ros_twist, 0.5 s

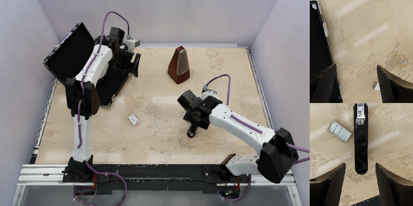R 217 -179 105, 44 -22 -87, -44 -90 0, 54. L 470 132 123, 25 -40 -88, -48 -84 24, 72. Camera -157 6 955, 48 0 -88, 0 -100 0

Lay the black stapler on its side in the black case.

right_twist: {linear: {x: 0.000, y: 0.000, z: -0.074}, angular: {x: 0.06, y: 0.12, z: -0.01}}
right_gripper: {position: 0.055}
left_twist: {linear: {x: 0.000, y: 0.000, z: 0.000}, angular: {x: 0.00, y: 0.00, z: 0.00}}
left_gripper: {position: 0.072}
